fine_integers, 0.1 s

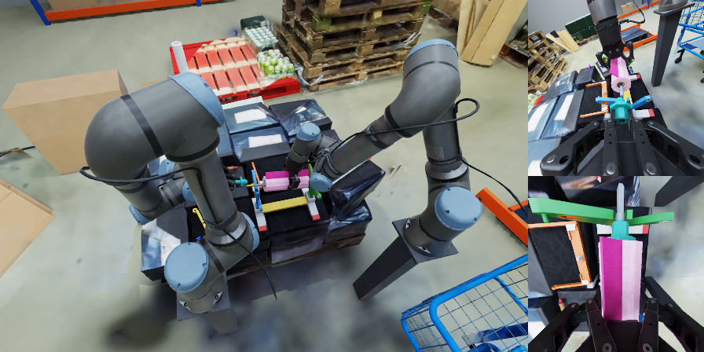R 389 1 195, -1 19 -98, -100 0 1, 69. L 388 226 267, 14 -75 -65, -97 5 -26, 25. Camera -264 245 1146, 59 -12 -79, -22 -98 -1
38877,68,19475,-21250,21274,2060,6910,38767,22572,26658,16369,-19271,10064,2491

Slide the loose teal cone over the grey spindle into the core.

38880,-174,18778,-20940,20967,2701,6890,38692,21729,26032,16327,-19275,10057,0
